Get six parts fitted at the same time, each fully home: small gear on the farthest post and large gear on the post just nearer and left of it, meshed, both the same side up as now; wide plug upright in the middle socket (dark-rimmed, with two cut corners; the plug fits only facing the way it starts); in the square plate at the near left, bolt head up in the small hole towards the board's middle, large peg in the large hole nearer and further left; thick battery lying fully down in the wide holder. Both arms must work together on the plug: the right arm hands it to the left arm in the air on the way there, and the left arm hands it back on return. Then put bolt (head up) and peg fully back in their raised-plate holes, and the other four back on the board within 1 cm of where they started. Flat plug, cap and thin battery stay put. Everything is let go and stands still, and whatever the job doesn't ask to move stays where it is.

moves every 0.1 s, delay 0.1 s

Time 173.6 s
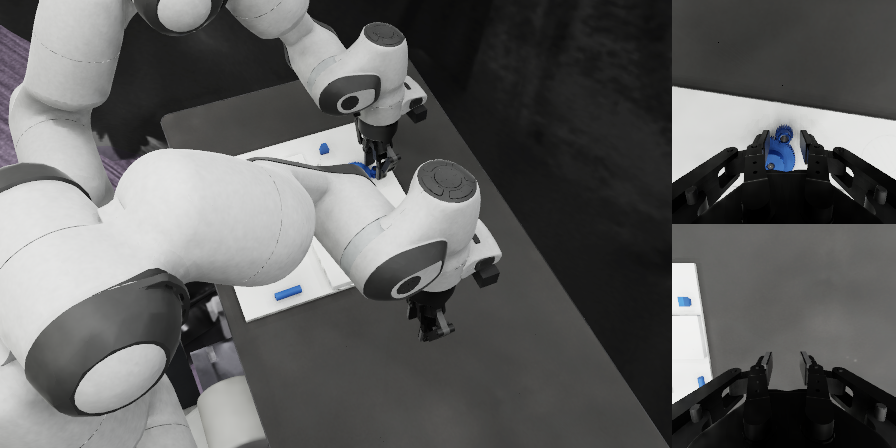C554 R530739379500600500536500407032e447615321 L518776489500600500550500413035e442634453

R502501502
R502501502
R502501502
R502501502
R502501502
R502501502
R502501502
R502500502
R502500502
hold
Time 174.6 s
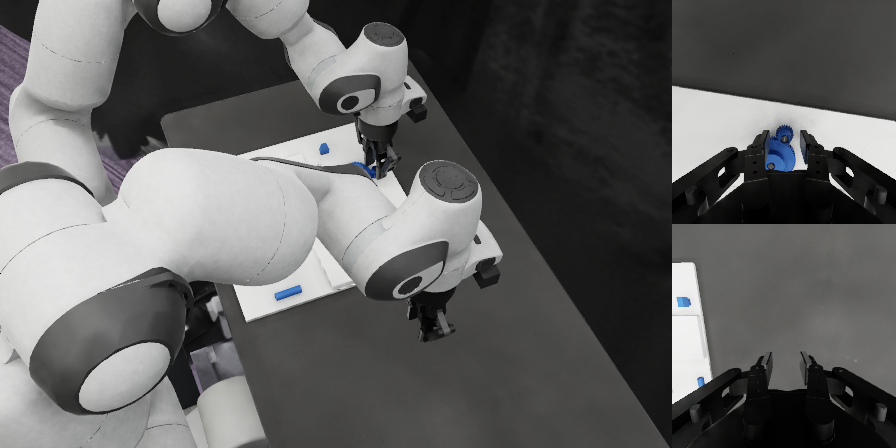C554 R530740380499600500536500407032e448615322 L518776489500600500550500413035e442634453

hold
hold
hold
hold
L499499500500500500465
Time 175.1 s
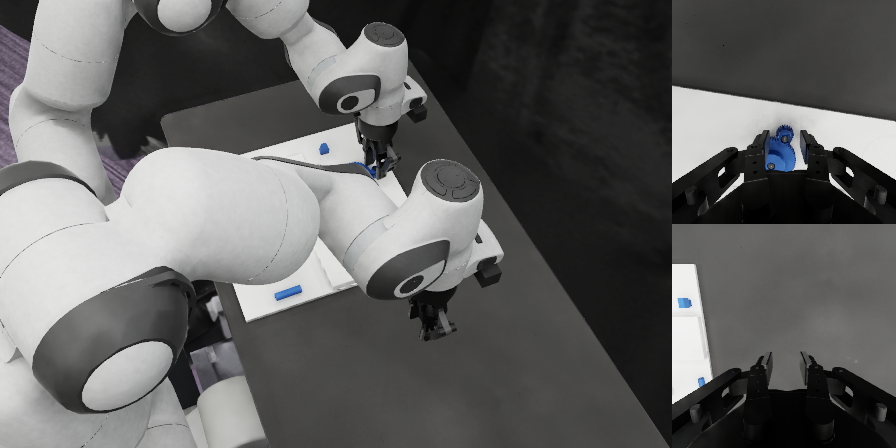C554 R530740380499600500536500407032e448615322 L518776489500600500550501413035e442634453

L499499500500500500465
L499499500500500500468
L499499500500500500477
L499499500500500500485
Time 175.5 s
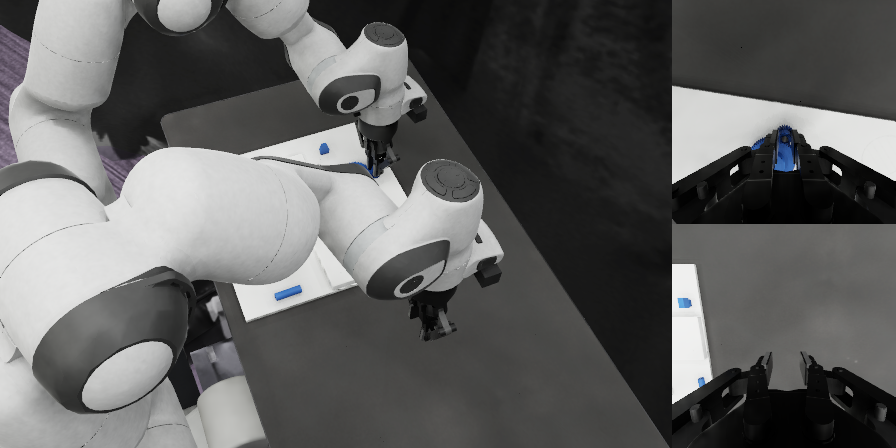C554 R530740380499600500536500407032e448615322 L518776489500600500550501413014e442634453

L499499500500500500486
L498494499500500500486
L497489499
L497482499
L497476499
L497471499
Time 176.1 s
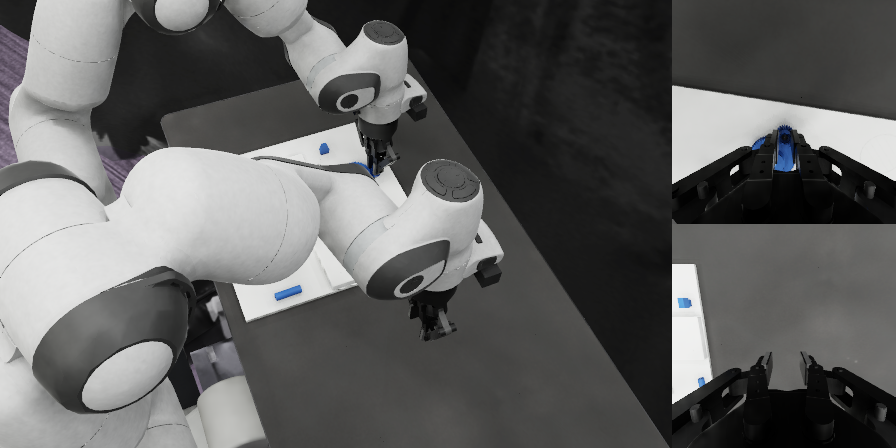C554 R530740380499600500536500407032e448615322 L518774489500600501550500413014e441633452

L497468499
L495470488500502500490
L492475476499504501490
L489486456499507501490
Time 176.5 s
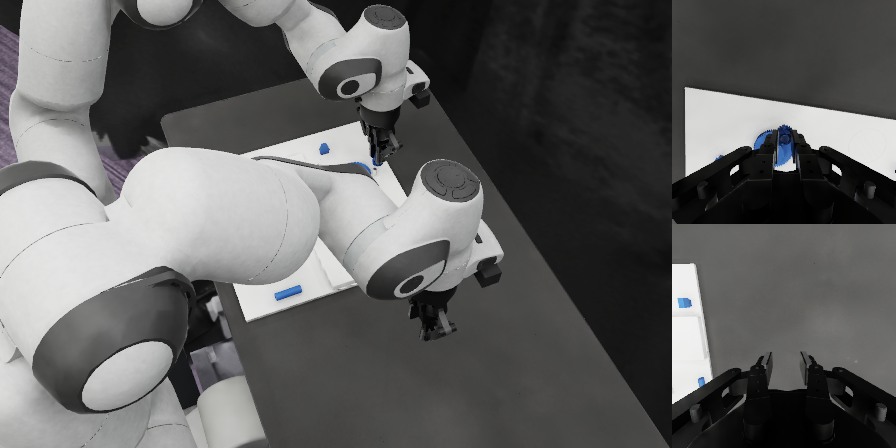C554 R530740380499600500536500407032e448615322 L519766489501600501549500413014e437629450

L487495440499509502490
L486502435499510502490
L486506437499510501490
L489511455500507500490
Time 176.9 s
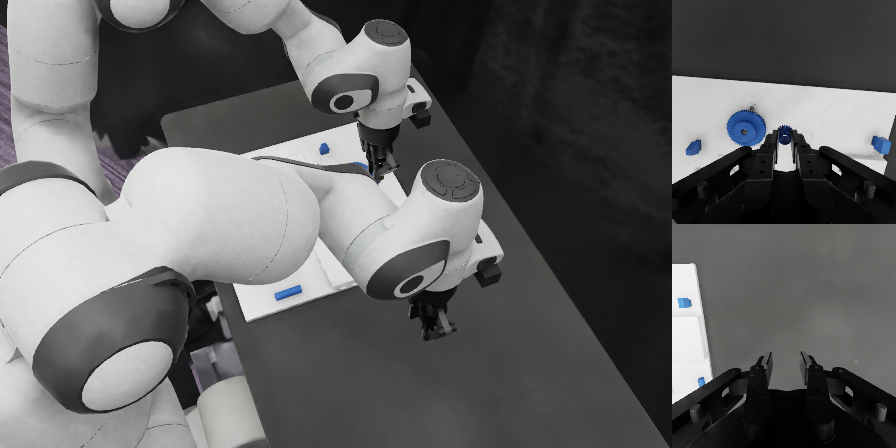C554 R530740380499600500536500407032e448615322 L517765473499600500542500409014e434626445

L491516472500505499490
L493517488
L496517497
L499518500
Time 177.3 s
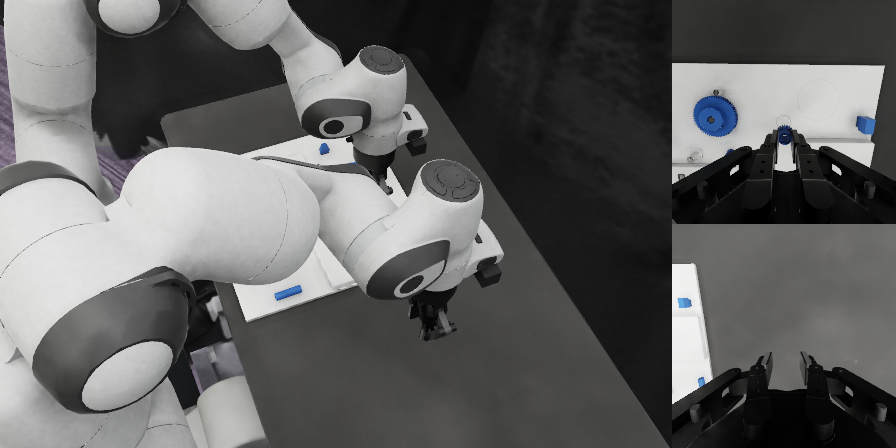C554 R530740380499600500536500407032e448615322 L515768464499600500537501407014e433626442

L501518501
L501517501
L501517501
L502515502
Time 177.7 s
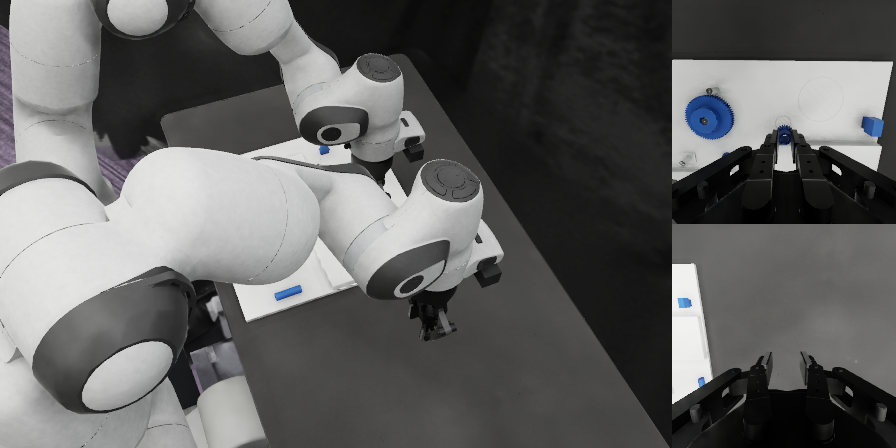C554 R530740380499600500536500407032e448615322 L514772463499600500536500407014e436627443

L502514502
L502513502
L503512502
L503510502
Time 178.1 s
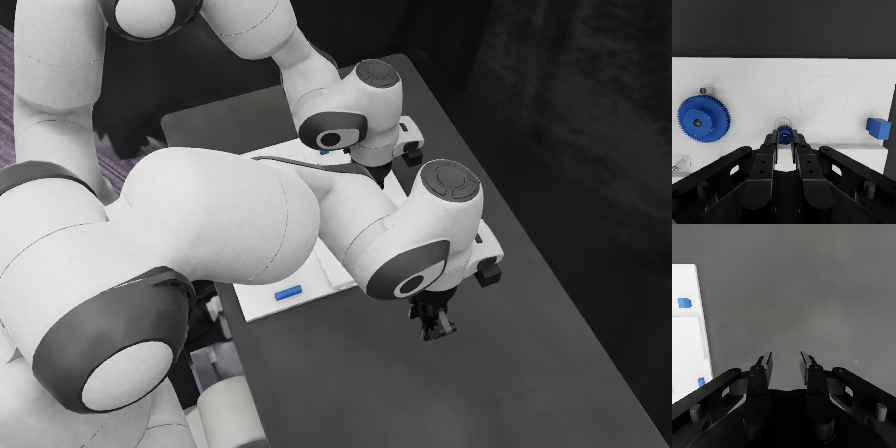C554 R531740380499600500536500407032e448615322 L514774463499600500536500407014e437628443

L503508503
L503506503
L503505503
L503505503
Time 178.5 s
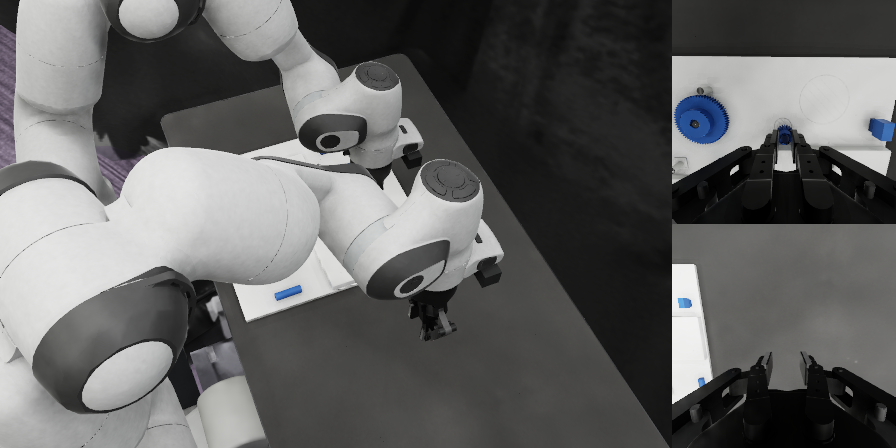C554 R531740380499600500536500407032e448615322 L514775463499600500536500407014e438629444

L503505503
L503505502
L503504502
L503502501
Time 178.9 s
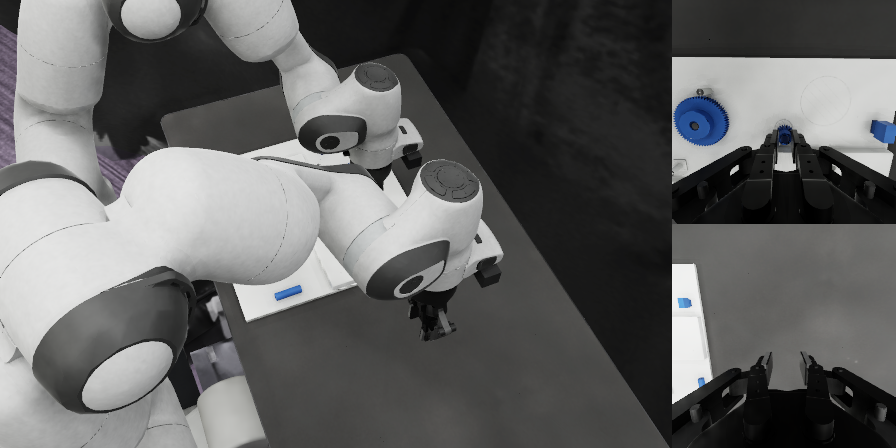C554 R530740380499600500537500407032e448615322 L514776463500600500536500407014e438629444

L502502501
L502502501
L501502501
L501502501
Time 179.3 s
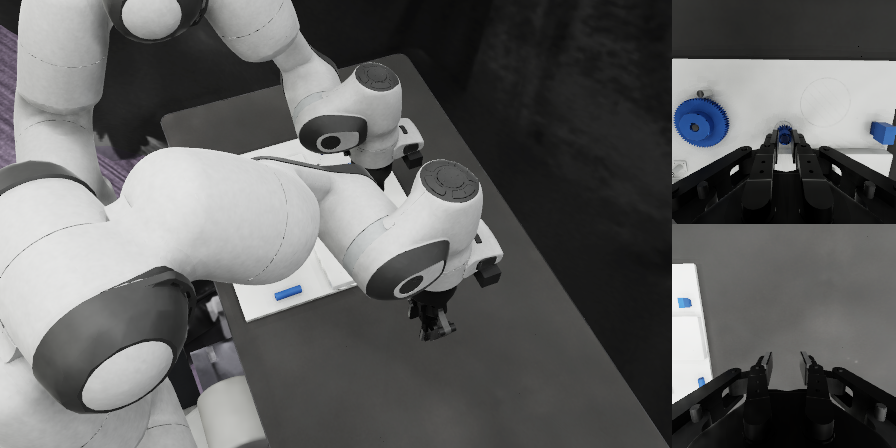C554 R530740380499600500537500407032e448615322 L514776463500600500536500407014e439629444

L500502501
L500502500
L499502500
L499500500500500500536
L499498499500500500536
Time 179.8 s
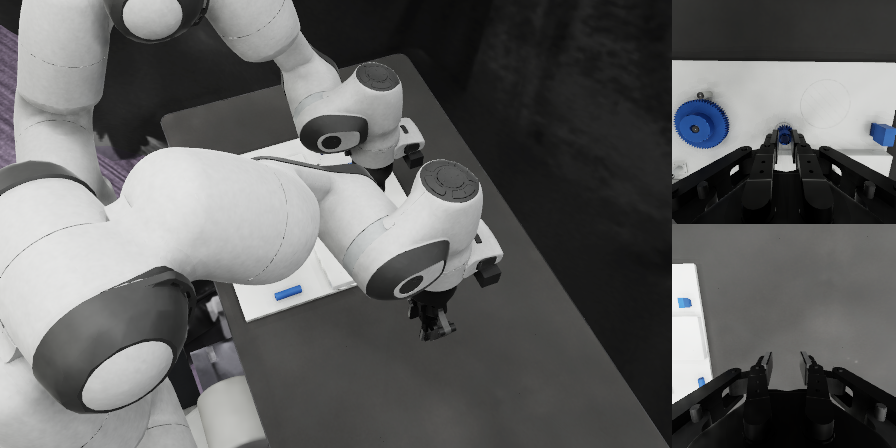C554 R530740380499600500537500407032e448615322 L515776464500600500536500407014e439629444

L499498499500500500535
L499496499500500500527
L500491499500500500518
L500487500500500500510
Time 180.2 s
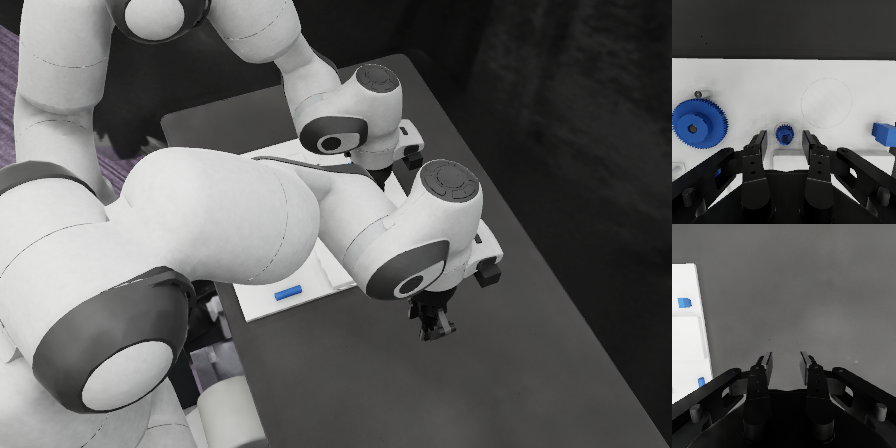C554 R530740380499600500536500407032e448615322 L514777464500600500536500407045e439630444

L500481500
L499476499
L494471508
L490468516
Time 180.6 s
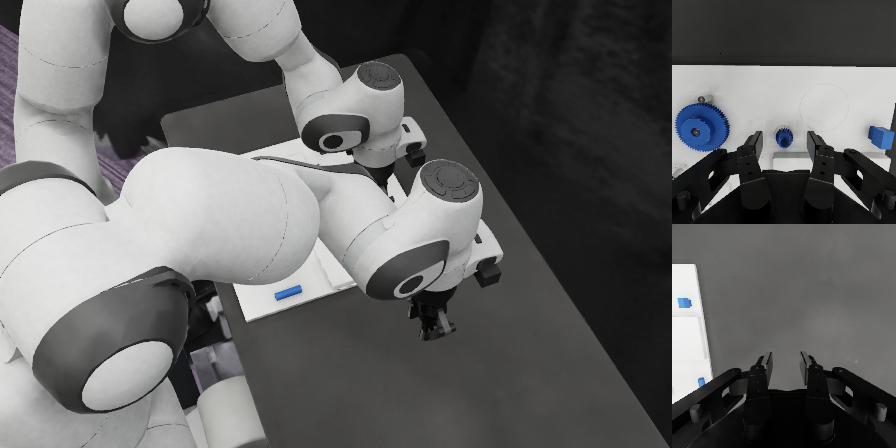C554 R530740380499600500536500407032e448615322 L516775464501600500537500407050e439629444

L484472533
L479478547
L477484552
L478489551
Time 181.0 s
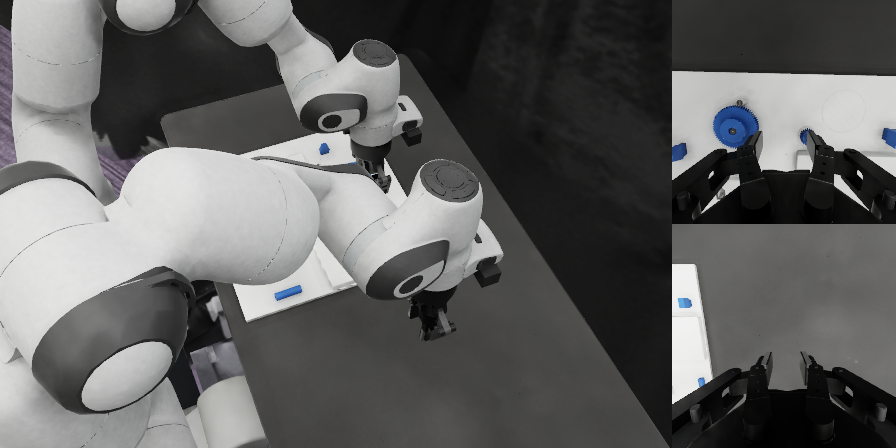C554 R530740380499600500536500407032e448615322 L514771475501600502538501407050e435627446

L483495537498502501500
L488502523498502501500
L494507508497502501500
L499511499497502501500
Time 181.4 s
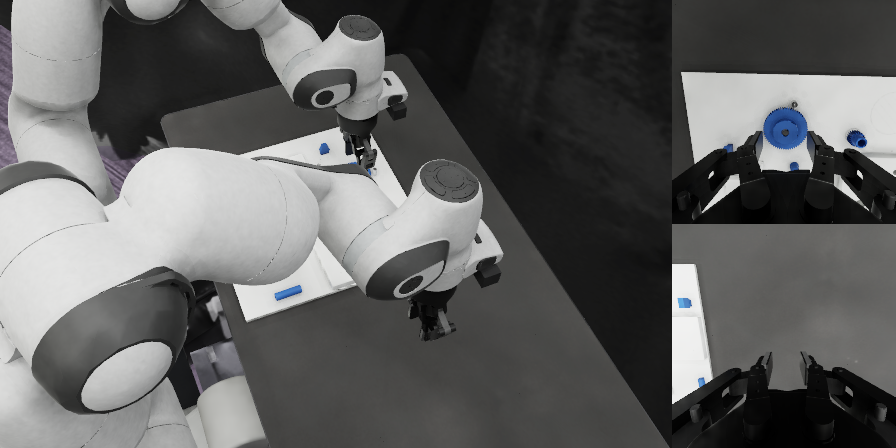C554 R530740380499600500536500407032e448615322 L508771489500600503538502407050e434628450

L502510495498502500500
L504509495
L504506495
L504504495
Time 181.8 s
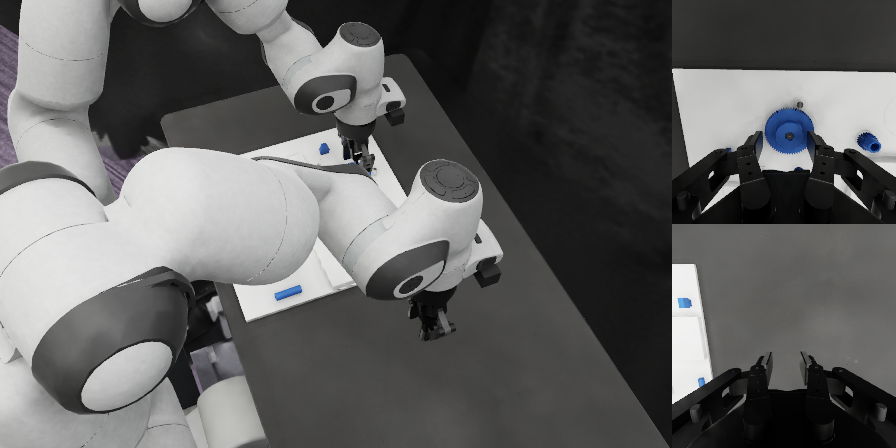C554 R530740380499600500536500407032e448615322 L507776490499600502537502407050e437630452

L503500495
L503497495
L503495495
L503495495
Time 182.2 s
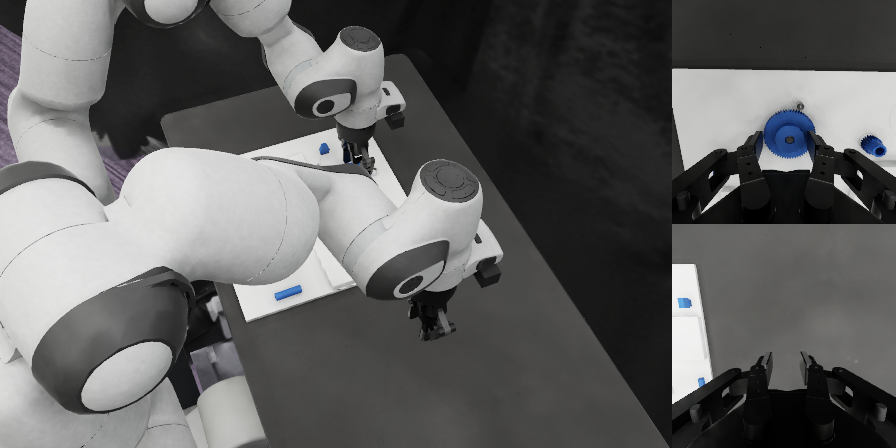C554 R530740380499600500536500407032e448615322 L508777490499600502537502407050e438631453

L503495495
L503495495
L502496496
L500496497
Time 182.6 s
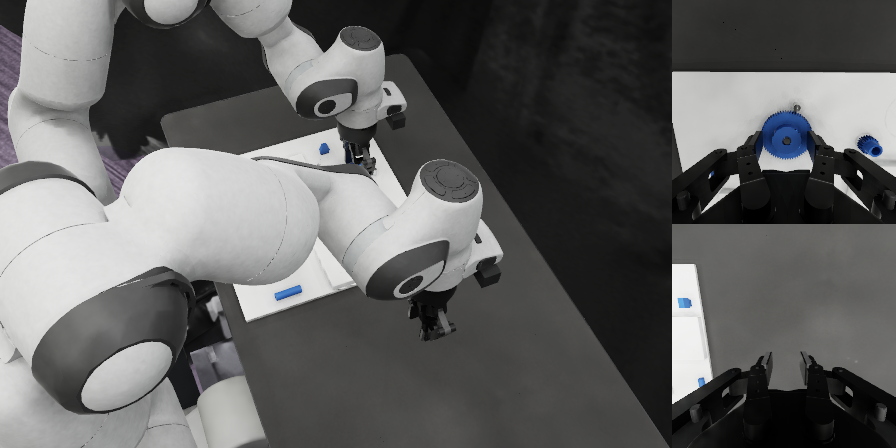C554 R530740380499600500536500407032e448615322 L508777489500600501536501407050e438631452

L499496499
L498496500
L498497500
L497498500
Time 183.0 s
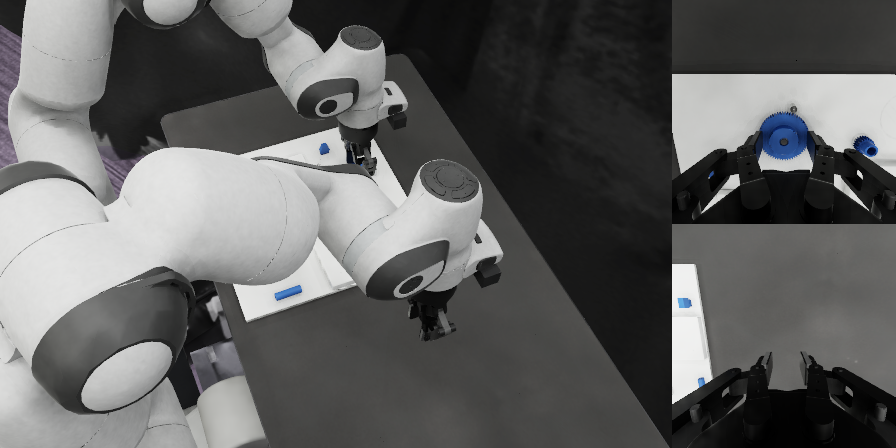C554 R530740380499600500536500407032e448615322 L509776488500600501536501407050e438631452

L497499499
L496500499
L496500499
L496500499
L497500499
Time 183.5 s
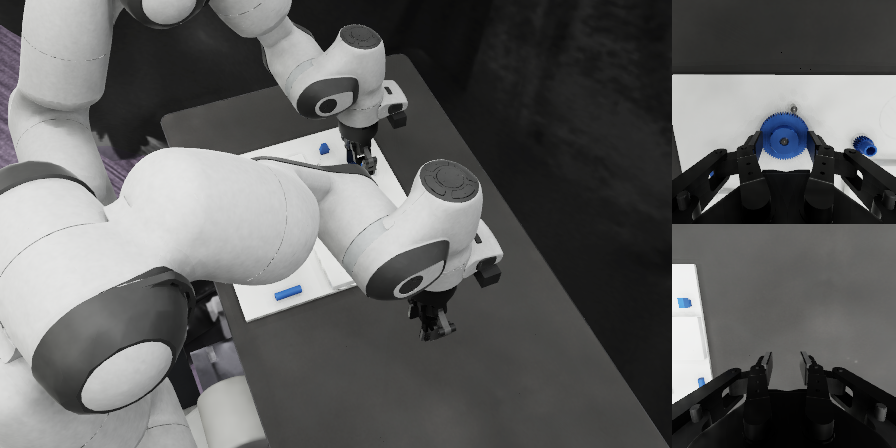C554 R530740380499600500536500407032e448615322 L509776489501600501536501407050e438630452

L498499499
hold
hold
hold
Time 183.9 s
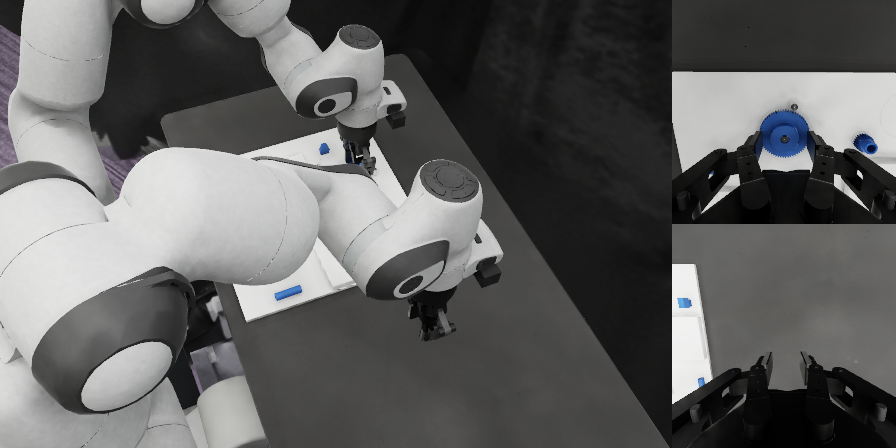C554 R530740380499600500536500407032e448615322 L508776488500600501536501407050e437630452

hold
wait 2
L500500500500500500460
L500500500500500500460
L500500500500500500460
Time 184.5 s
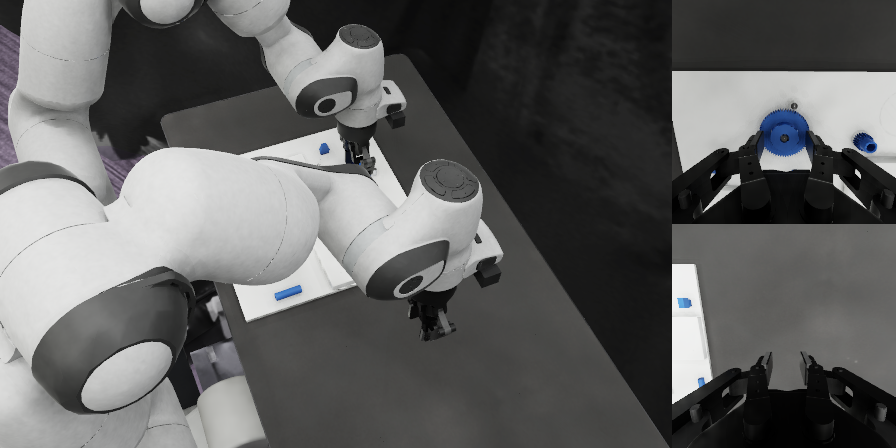C554 R530740380499600500536500407032e448615322 L508776488500600501536501407043e437630452

L500501500500500500462
L500501500500500500469
L500501500500500500469
L499495500500500500469
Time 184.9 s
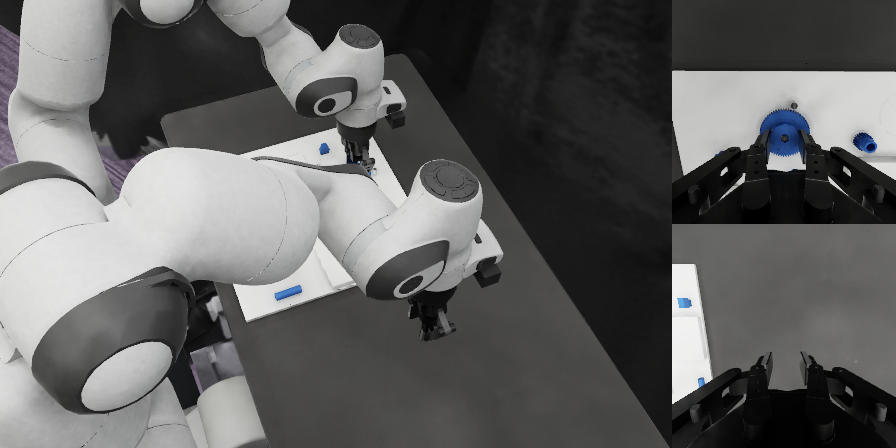C554 R530740380499600500536500407032e448615322 L508776488500600501536501407031e437630451

L498489499
L498482499
L499477499
L499473500
L498471500
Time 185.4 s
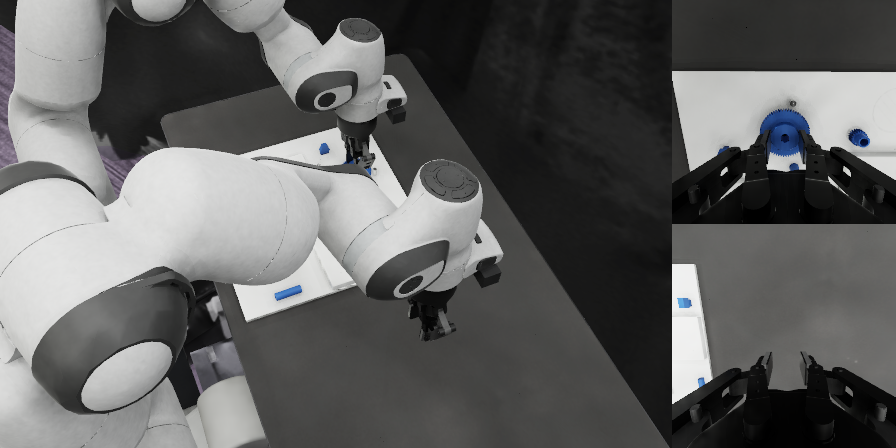C554 R530740380499600500536500407032e448615322 L508772488500600500536500407031e435628450

L504473490
L509476481
L519486464
L528494451
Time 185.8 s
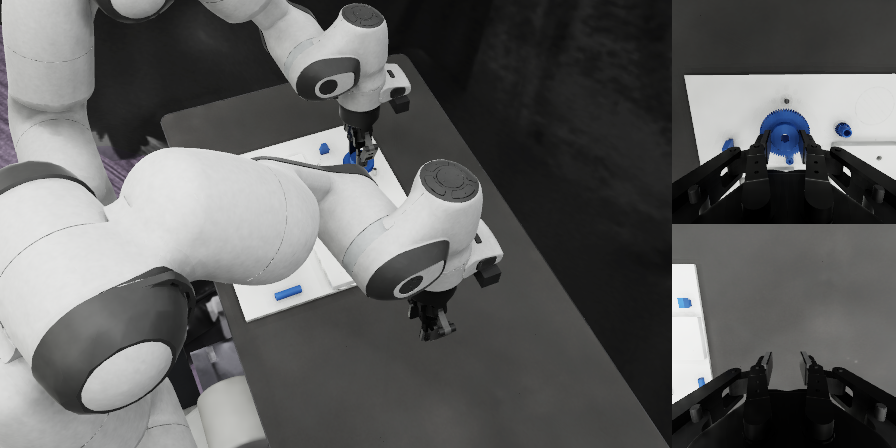C554 R530740380499600500536500407032e448615322 L510764486500600500535500406031e431625447

L534501441
L538504438
L539506444
L539509452
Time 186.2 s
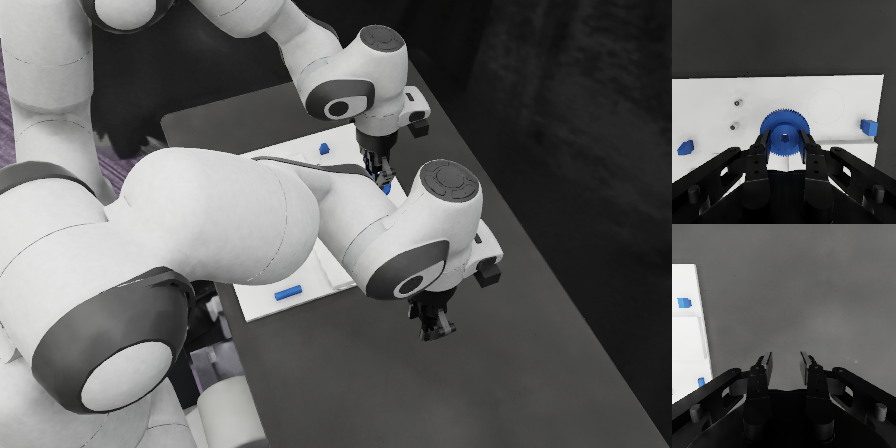C554 R530740380499600500536500407032e448615322 L518763467501600500534499406031e432625442

L532517468501497501490
L525524482501497501490
L518527495501497501490
L514527502502497500490
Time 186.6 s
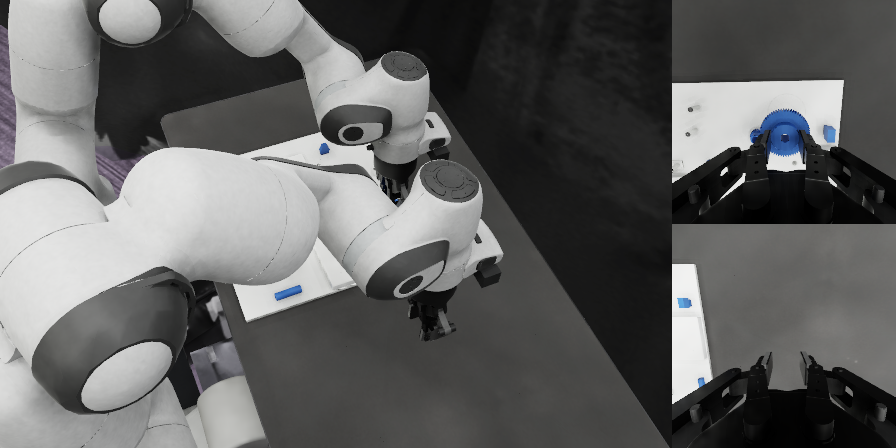C554 R530740380499600500536500407032e448615322 L524765455500600499534499406031e436627439

L513524505502498499490
L513521505502498498490
L513518505502498498490
L513517505502498498490
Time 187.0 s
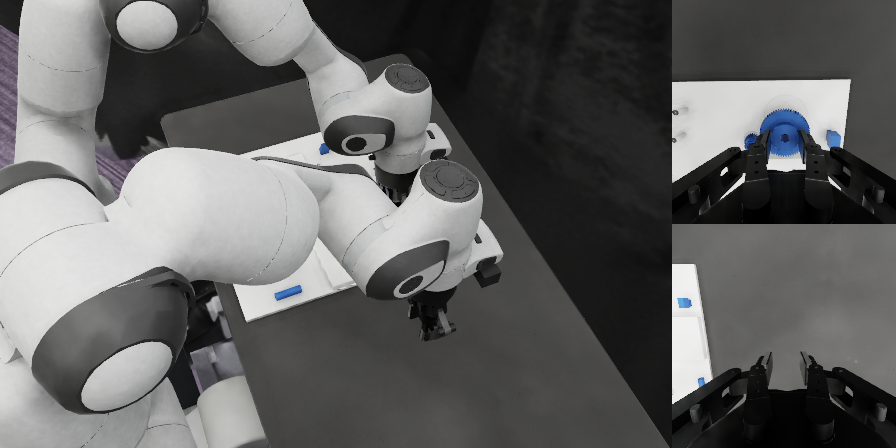C554 R530740380499600500536500407032e448615322 L524771454499600498534499406031e440630440

L513516505502498498490
L513516505502498498490
L513515505502498498490
L513514505502498498490
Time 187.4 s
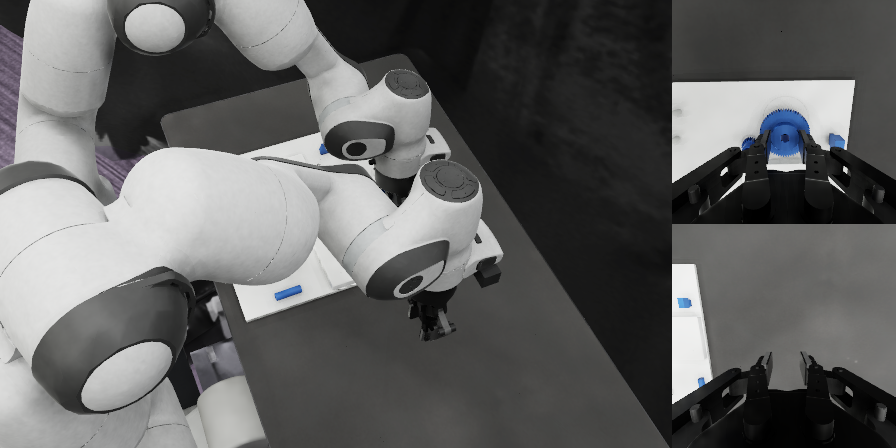C554 R530740380499600500536500407032e448615322 L524773454499600498534499406031e442631440

L513511505502498498490
L513509505502498498490
L512508505502498498490
L512507505502498498490
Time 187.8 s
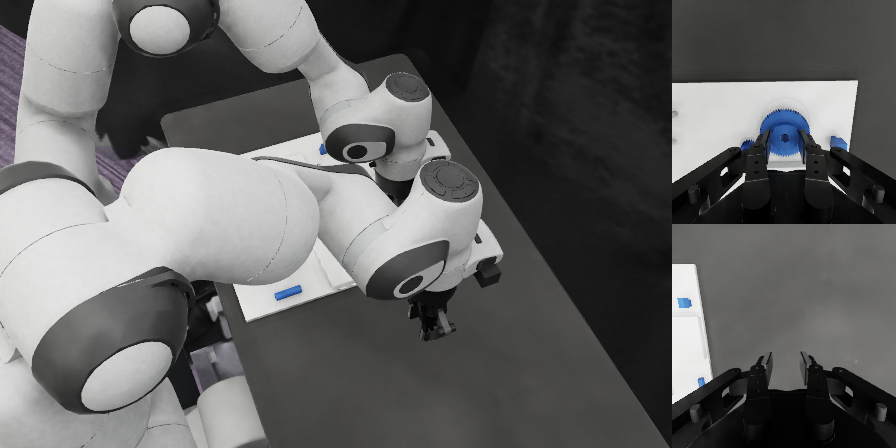C554 R530740380499600500536500407032e448615322 L525775455498600498534499406031e443632441

L512507505502498498490
L510507504502499498490
L507506503
L503503502
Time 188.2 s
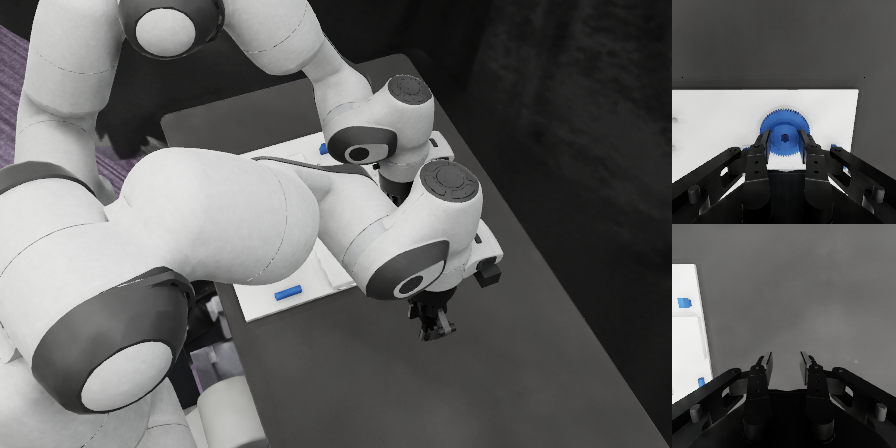C554 R530740380499600500536500407032e448615322 L527776455500600500536500407031e444633441

L501502501
L500502501
L500502501
L500502501
L500502500
L499502500
L500500500500500500519
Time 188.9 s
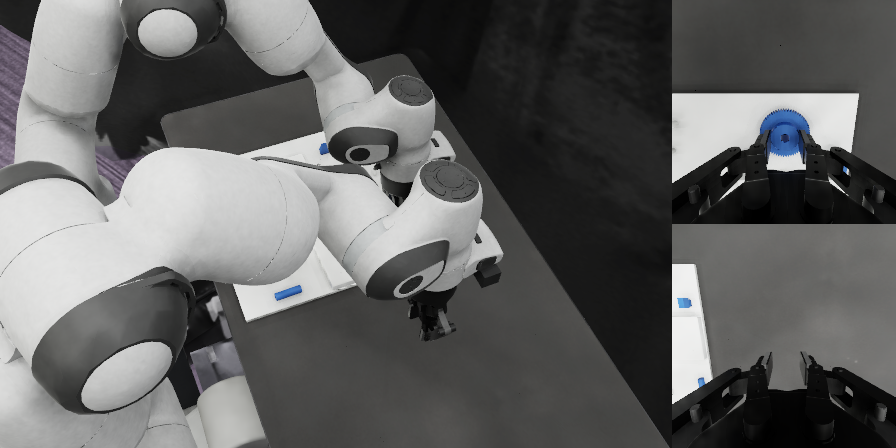C554 R530740380499600500536500407032e448615322 L528776456501600500536500407031e445633441

L500498500500500500519
L500498500500500500519
L500497499500500500513
L500492498500500500505
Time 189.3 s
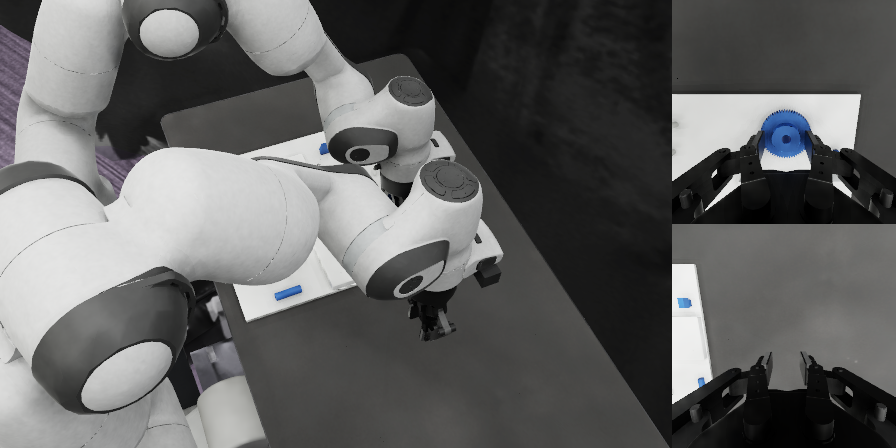C554 R530740380499600500536500407032e448615322 L528777456501600501536500407047e445634441

L499488498
L499482498
L498477497
L488468499
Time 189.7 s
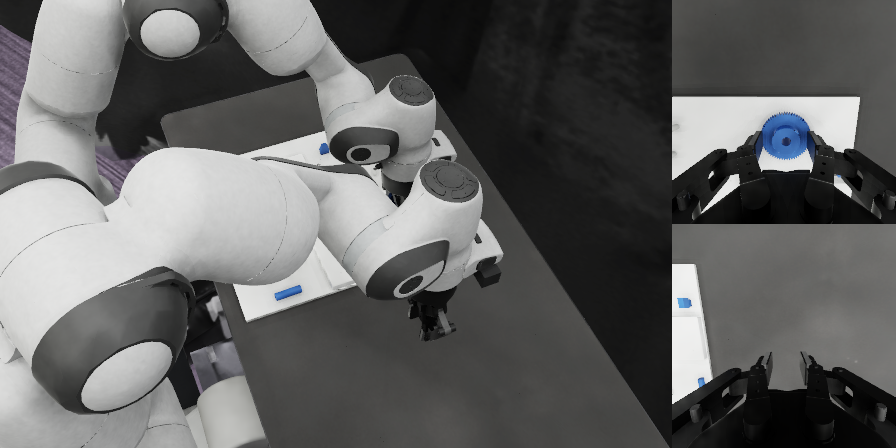C554 R530740380499600500536500407032e448615322 L529776456502600501536500407050e445633442

L478461501499500503500
L454465506498500505500
L433472510498500506500
L417480512497501507500
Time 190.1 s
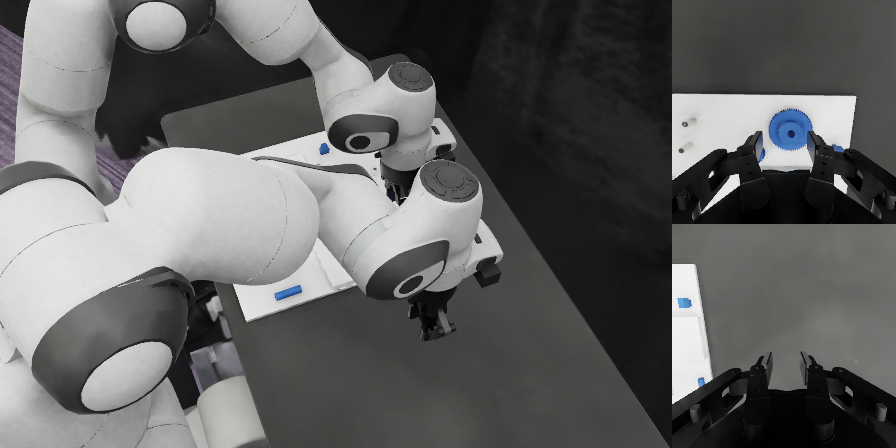C554 R530740380499600500536500407032e448615322 L526770459501600501537501407050e440630441

L408485513496502507500
L406486512496502507500
L407486511496502507500
L409485509495502506500
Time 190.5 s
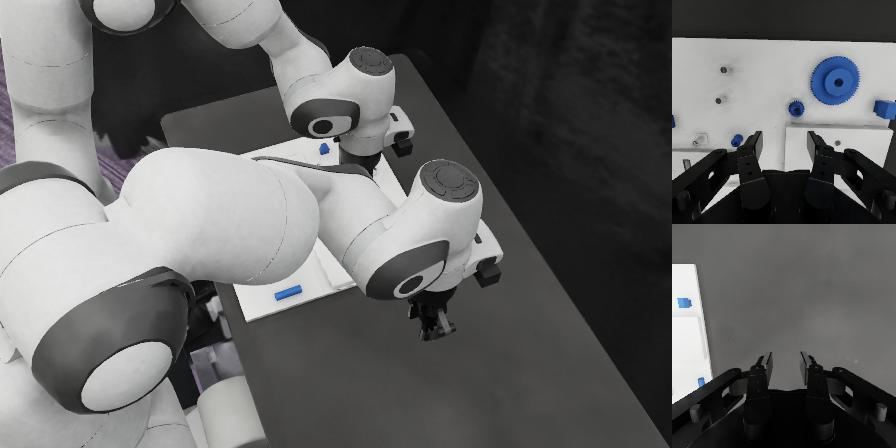C554 R530740380499600500536500407032e448615322 L504769466494600500538502408050e430624442

L410485508495502506500
L412486508495502506500
L415486507495503505500
L427492505496503504500
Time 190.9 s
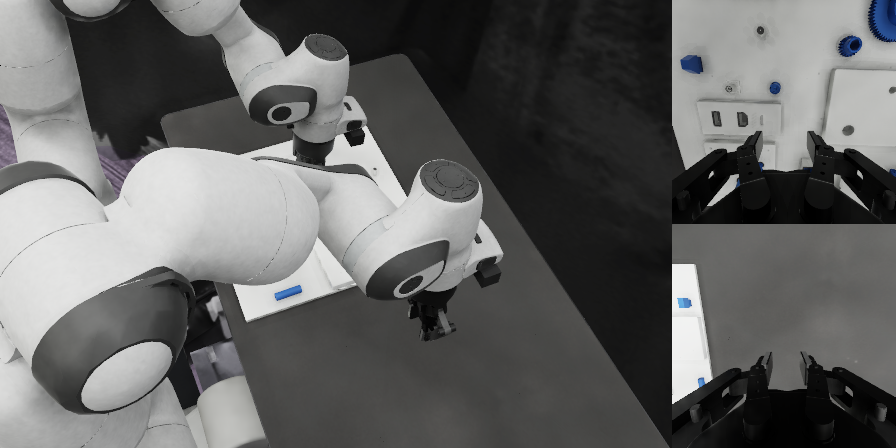C554 R530740380499600500536500407032e448615322 L482769472488599497539502408050e420620442

L439497502496503503500
L459503496497503502500
L475507493498503501500
L486509492498503500500
